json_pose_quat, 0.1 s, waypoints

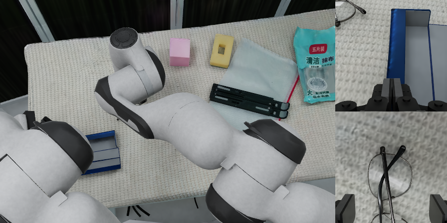R 543 209 69, -1 1 -100, -91 -41 0, 59. L 423 431 65, 8 -76 -64, -99 -10 0, 1. Camera 44 170 1180, 35 -5 -93, -14 -99 0
{"right": {"position": [0.543, 0.209, 0.069], "rotation": [0.001, -0.840, 0.543, 0.004], "gripper": 0.059}, "left": {"position": [0.423, 0.431, 0.065], "rotation": [0.285, 0.673, -0.606, 0.313], "gripper": 0.001}}

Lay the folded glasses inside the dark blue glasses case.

{"right": {"position": [0.549, 0.203, 0.036], "rotation": [0.001, -0.837, 0.547, 0.001], "gripper": 0.058}, "left": {"position": [0.425, 0.430, 0.060], "rotation": [0.293, 0.654, -0.626, 0.307], "gripper": 0.000}}
